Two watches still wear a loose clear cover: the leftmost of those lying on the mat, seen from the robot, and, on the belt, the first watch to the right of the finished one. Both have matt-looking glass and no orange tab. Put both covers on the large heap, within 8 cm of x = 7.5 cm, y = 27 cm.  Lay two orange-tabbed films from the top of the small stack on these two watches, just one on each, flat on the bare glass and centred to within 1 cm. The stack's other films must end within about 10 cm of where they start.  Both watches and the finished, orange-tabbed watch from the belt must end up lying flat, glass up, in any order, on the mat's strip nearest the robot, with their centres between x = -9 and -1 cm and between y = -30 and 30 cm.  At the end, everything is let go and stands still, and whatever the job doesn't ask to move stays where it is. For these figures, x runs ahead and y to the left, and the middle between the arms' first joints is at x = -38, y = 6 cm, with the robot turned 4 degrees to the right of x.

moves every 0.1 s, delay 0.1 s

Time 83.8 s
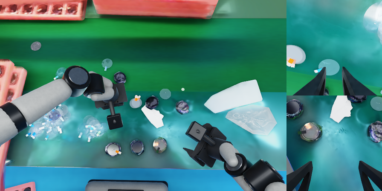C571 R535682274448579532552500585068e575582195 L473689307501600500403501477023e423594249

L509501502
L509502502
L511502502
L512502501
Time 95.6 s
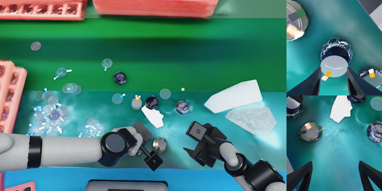C571 R535682274448579532552500585068e575582195 L490694273498600501427499431037e421594248

L504504495
L503506494
L504504495
L505502496
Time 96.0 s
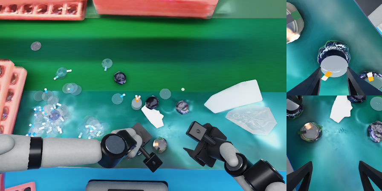C571 R535682274448579532552500585068e575582195 L489695272498600500428499431037e421595248

L505501498
L505501498
L505501498
L505500498
L503500498
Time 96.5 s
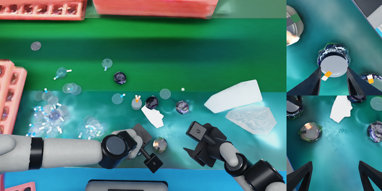C571 R535682274448579532552500585068e575582195 L490695272499600500427500431037e421595248

hold
hold
hold
hold
L500500500500499500518
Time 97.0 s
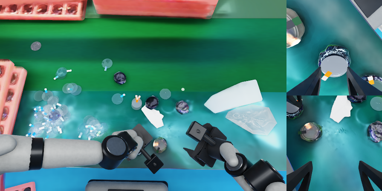C571 R535682274448579532552500585068e575582195 L491695271499600501427500432037e421596248

L500501500499499500518
L500500500499500500513
hold
hold
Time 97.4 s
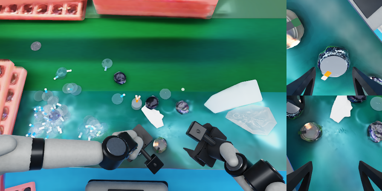C571 R535682274448579532552500585068e575582195 L491696271499600500427500431054e421595248

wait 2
L499491500
L498481500500501500500
L497476500500509500517
L493477503501515500517
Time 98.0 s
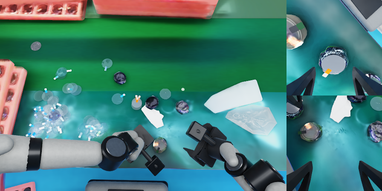C571 R535682274448579532552500585068e575582195 L492690270501600499424500435060e420592248

L490479504501517501510
L489479503501517501500
L489480503501517501500
L489481503501516501500
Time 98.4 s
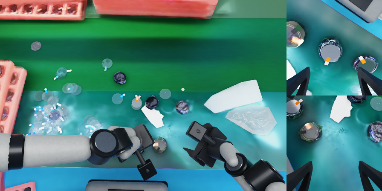C571 R535682274448579532552500585068e575582195 L490683270501600499411500453070e417585246

L492488504501509501500
L496494504
L497499502
L497500501
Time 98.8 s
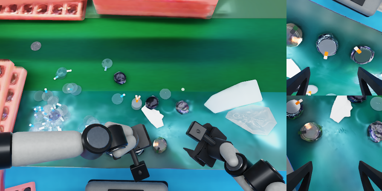C571 R535682274448579532552500585068e575582195 L488680270500600499407500464070e415581245

L497500501
L498500501
hold
hold
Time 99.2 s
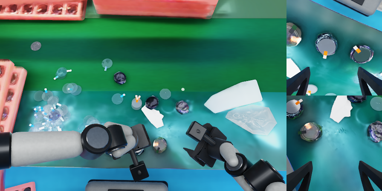C571 R535682274448579532552500585068e575582195 L488680270500600499407500464070e415581245

hold
hold
hold
hold
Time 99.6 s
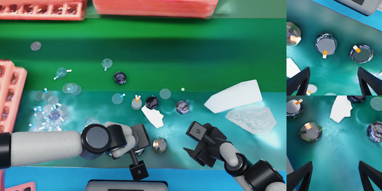C571 R535682274448579532552500585068e575582195 L488680270500600499407500464070e415581245

hold
hold
hold
hold
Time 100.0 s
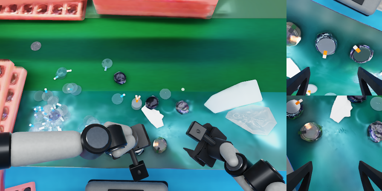C571 R535682274448579532552500585068e575582195 L488680270500600499407500464070e415581245

hold
hold
hold
